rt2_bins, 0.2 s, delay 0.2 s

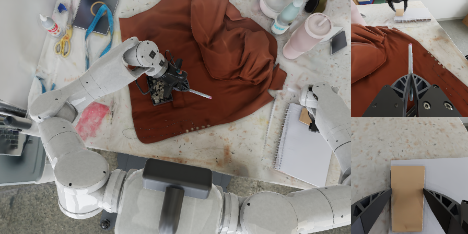R 361 -518 36, -8 -48 -88, -99 16 0, 70. L 365 18 107, -10 -63 -77, -99 16 0, 8. Camera 98 10 1072, 15 3 -99, 19 -98 0

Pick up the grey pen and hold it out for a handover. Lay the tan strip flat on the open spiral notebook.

0 128 128 128 128 128 128 157 128 128 128 128 128 128 255
